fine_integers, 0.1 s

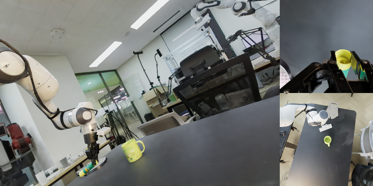R 577 296 61, -18 20 -96, -83 -56 4, 29. Camera 157 -518 242, 81 59 6, 54 -70 -47
57750,29552,6137,-26659,14256,3913,2937

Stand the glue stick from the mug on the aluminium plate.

58386,31148,2903,-25754,13525,5417,3
